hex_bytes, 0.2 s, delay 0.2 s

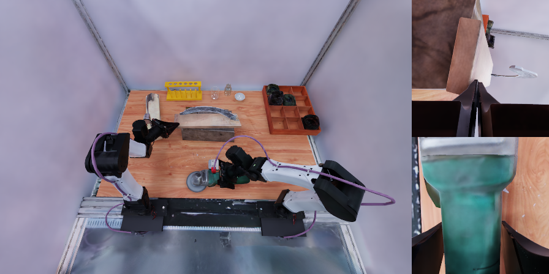R 60 815 243, -69 73 -2, 1 4 100, 62. L -167 733 509, 59 20 78, 12 -98 16, 0. Camera 857, -1 86 51, 100 2 0

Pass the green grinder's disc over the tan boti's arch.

9A884E73C7D68AD7A6C347FF800800800800800FFF
